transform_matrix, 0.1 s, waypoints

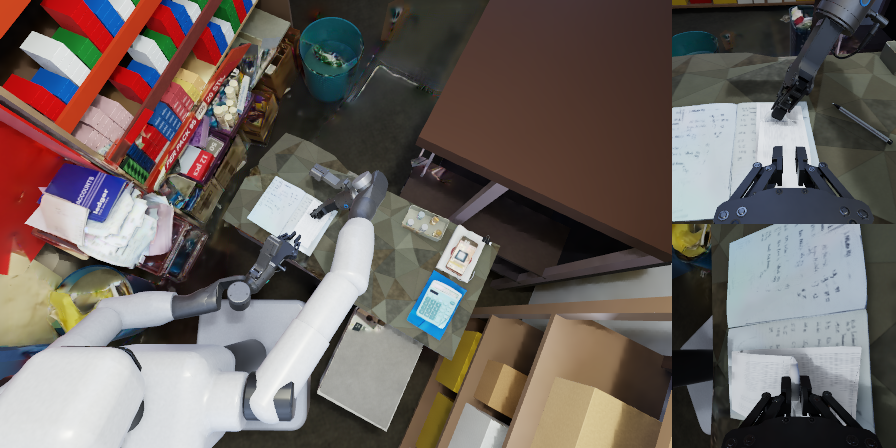R 478 -287 50, -6 64 -76, 74 -48 -47, 8. L 388 -236 111, 74 -55 -39, -60 -80 0, 12. Camera 143 -358 1225, 24 0 -97, -1 -100 0
right matrix: 0.669 0.740 -0.064 0.478 0.595 -0.482 0.643 -0.287 0.445 -0.468 -0.763 0.050; gripper: 0.008
left matrix: 0.316 -0.599 0.736 0.388 -0.235 -0.801 -0.551 -0.236 0.919 0.001 -0.394 0.111; gripper: 0.012

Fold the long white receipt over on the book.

right matrix: 0.670 0.739 -0.064 0.476 0.594 -0.483 0.643 -0.287 0.444 -0.469 -0.763 0.048; gripper: 0.000
left matrix: 0.294 -0.606 0.739 0.395 -0.222 -0.795 -0.564 -0.252 0.930 0.001 -0.368 0.097
